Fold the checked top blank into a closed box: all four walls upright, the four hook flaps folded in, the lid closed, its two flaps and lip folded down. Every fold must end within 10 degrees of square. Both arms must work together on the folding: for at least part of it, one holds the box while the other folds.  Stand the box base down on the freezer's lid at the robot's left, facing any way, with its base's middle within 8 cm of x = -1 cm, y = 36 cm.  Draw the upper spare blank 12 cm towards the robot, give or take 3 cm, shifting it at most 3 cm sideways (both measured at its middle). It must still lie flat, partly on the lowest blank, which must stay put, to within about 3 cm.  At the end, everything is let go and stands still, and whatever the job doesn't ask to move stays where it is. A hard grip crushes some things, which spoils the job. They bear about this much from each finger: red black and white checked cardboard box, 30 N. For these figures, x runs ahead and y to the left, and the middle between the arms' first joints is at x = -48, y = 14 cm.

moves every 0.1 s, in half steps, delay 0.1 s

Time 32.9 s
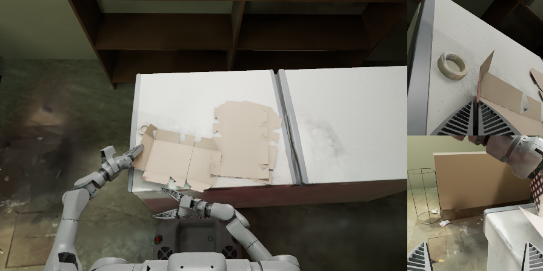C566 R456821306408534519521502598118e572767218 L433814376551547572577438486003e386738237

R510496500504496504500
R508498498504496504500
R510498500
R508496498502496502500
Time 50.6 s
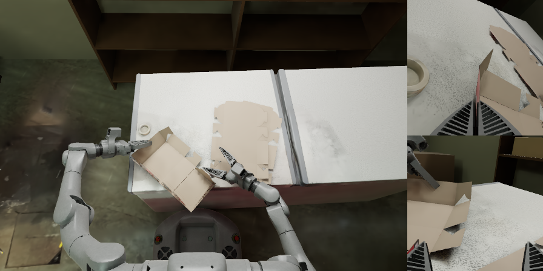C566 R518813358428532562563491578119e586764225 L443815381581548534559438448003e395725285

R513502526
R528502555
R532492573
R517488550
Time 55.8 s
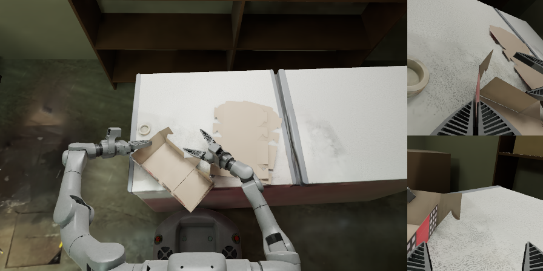C566 R495814387429534562563491577119e568768252 L443815381581548534559438448003e395725285

R494500568492502494500
R486498560492500496500
R476498559494500496500
R466500559494502494500
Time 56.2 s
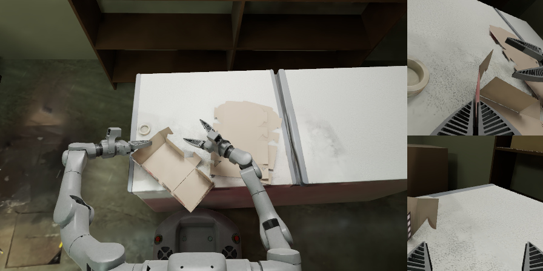C566 R493813398430537561563491577119e565766263 L443815381581548534559438448003e395725285

R466498553494502494500
R461498547492500494500
R453502545492500494500
R453500541494502496500
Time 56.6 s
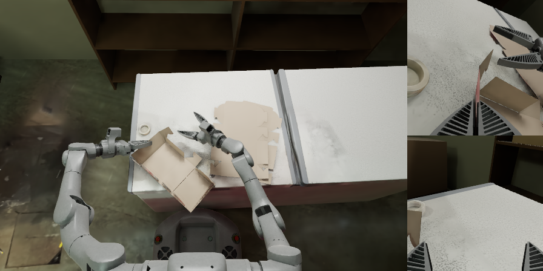C566 R485812408431541560563491578119e558761275 L443815381581548534559438448003e395725285

R451500541494502496500
R447502542492500494500
R451500539494500494500
R474486497
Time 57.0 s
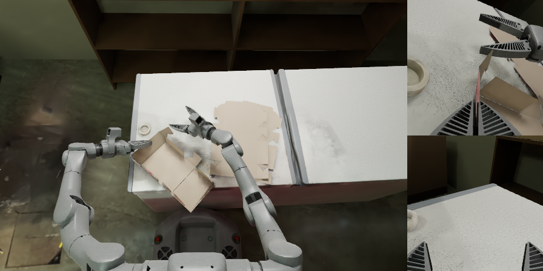C566 R475812417433545559562492578119e550755284 L443815381581548534559438448003e395725285

R491476458
R507498450
R507514454494502498500
R503514458494502498500
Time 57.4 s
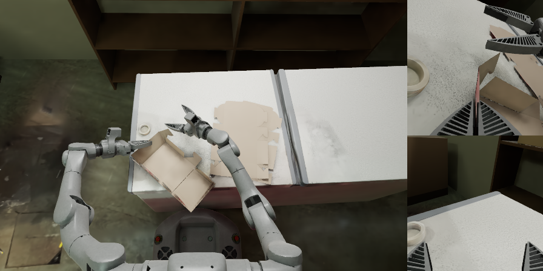C566 R471805412433544559562490578119e550757281 L443815381581548534559438448003e395725285

R503512462494502498500
R505514472494502498500
R503516478
R501518480
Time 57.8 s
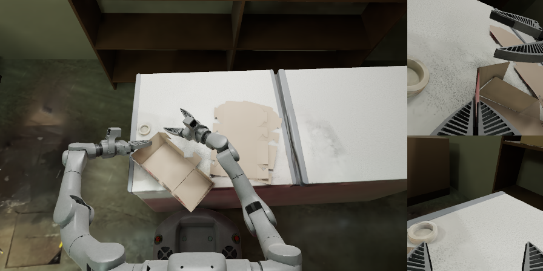C566 R470803407433545559562491578119e551760276 L443815381581548534559438448003e395725285

R499518482
R500520484
R497518482
R497518482
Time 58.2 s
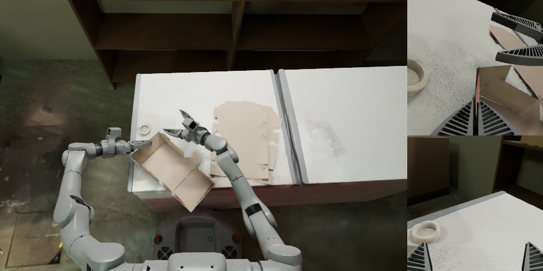C566 R469803405433545559563491577119e551761274 L443815381581548534559438448003e395725285

R497518482
R500518486
R502518490
R504518492
